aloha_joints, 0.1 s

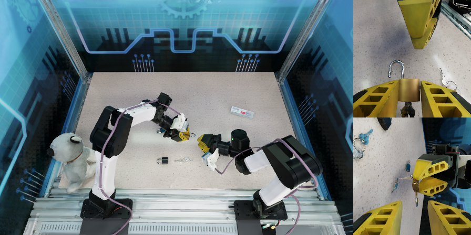R joints 23 92 15 56 -39 -97, 265 -76 91, 41 87 -29, 23 20 95, 28. L joints -28 120 80 -36 56 76, 300 -13 80, -28 -78 -55, -93 36 -3, 23. Camera -166 19 938, 55 1 -83, 1 -100 -1
[-0.488, 2.094, 1.390, -0.631, 0.974, 1.327, 0.25, 0.402, 1.612, 0.264, 0.973, -0.681, -1.700, 0.30]

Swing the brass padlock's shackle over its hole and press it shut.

[-0.476, 2.117, 1.453, -0.832, 1.048, 1.465, 0.00, 0.406, 1.614, 0.262, 1.006, -0.698, -1.715, 0.28]
